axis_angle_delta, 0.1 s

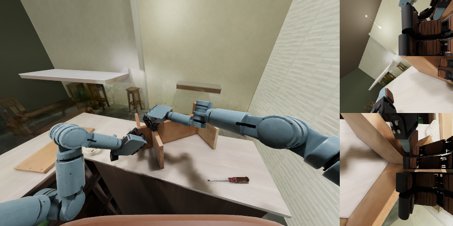R 538 102 175, 0 2 -100, -85 -53 -1, 0, tips -73 -89 89, -67 -95 101, -41 -92 86, -14 -82 62, 5 -92 53. L 488 233 162, 83 54 18, 55 -70 -46, 128, tips -80 53 119, -109 195 101, -85 209 95, -12 82 60, 8 92 53. Base. Camera 50 1 561, 86 0 -50, 0 -100 0

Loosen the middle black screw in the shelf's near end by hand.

right position: 0.0 -0.1 -0.2; rotation: -1.00 0.09 0.03 0.9; thumb: 0.0 0.0 0.1; index: 0.0 -0.1 0.1; middle: 0.0 0.0 0.0; ring: 0.0 0.0 -0.1; little: 0.0 0.0 -0.1
left position: 0.0 0.0 0.0; rotation: 0.61 -0.47 -0.64 0.2; gripper: 13.0; index: 0.0 0.0 0.0; middle: 0.0 0.0 0.0; ring: 0.0 0.0 0.0; little: 0.0 0.0 0.0
